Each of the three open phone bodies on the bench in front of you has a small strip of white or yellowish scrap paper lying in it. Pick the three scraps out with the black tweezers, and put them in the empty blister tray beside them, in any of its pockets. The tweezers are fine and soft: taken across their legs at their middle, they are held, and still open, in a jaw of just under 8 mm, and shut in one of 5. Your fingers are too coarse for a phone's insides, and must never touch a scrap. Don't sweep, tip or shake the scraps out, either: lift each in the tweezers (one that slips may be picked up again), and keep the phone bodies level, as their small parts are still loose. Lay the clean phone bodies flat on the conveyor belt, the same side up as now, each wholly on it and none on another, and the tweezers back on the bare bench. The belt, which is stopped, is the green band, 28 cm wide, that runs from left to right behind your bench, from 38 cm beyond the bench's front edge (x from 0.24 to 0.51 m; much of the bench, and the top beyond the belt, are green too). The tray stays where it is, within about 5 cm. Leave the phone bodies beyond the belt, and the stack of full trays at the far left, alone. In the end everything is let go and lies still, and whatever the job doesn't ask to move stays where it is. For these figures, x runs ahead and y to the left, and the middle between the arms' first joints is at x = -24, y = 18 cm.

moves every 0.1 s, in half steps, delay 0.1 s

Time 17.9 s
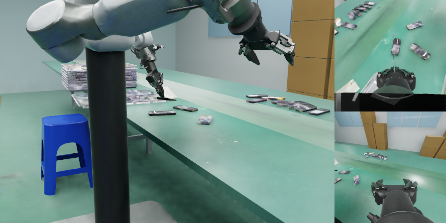C512 R571517455558558558572497431090e443498436 L502567615536589472436501423007e436427663

L583494448505562494500e599508491
L590496434507572494500e615514480
L591498418507580494500e627520468
L588500409511584496500e633528456
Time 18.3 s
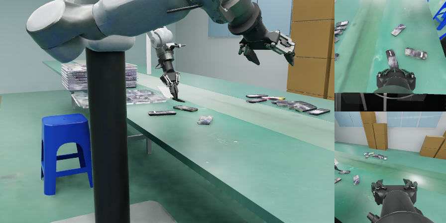C512 R571517455558558558572497431090e443498436 L518566601520590460406506467007e458430658

L586502403514586498500e632536442
L586500394514582498500e629542430
L585498396517576497500e620544417
L584494395520570496500e608546409
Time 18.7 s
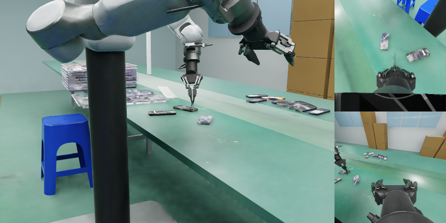C512 R571517455558558558572497431090e443498436 L534567581496594467405507529007e483437645

L582488399520562494500e595546405
L574482402520552494500e579542406
L565480411519540493500e562538414
L553480423514530493500e545532426
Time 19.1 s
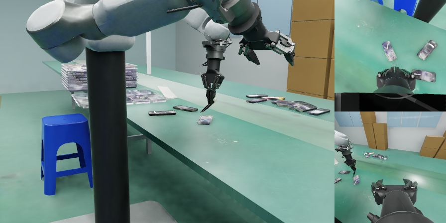C512 R571517455558558558572497431090e443498436 L549564562490599486425502566007e500445628

L537484444509522495500e530522445
L522488466505512498500e518512466
L510496487e507506485
L504500495
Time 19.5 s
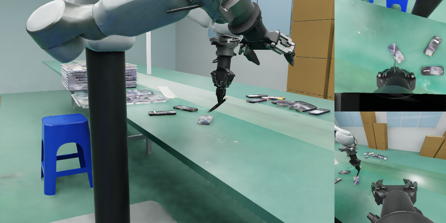C512 R571517455558558558572497431090e443498436 L553561554491599492432500573007e505449619

hold
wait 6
L498512499
L496520498500502500500
L496518498
